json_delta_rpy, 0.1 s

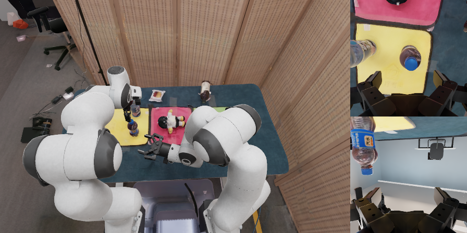R 328 162 160, 31 95 0, -95 31 0, 85. L 481 240 214, -1 1 -100, -99 -14 1, 85. Camera -133 17 1120, 55 -3 -83, -2 -100 2

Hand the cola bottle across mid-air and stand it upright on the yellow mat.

{}
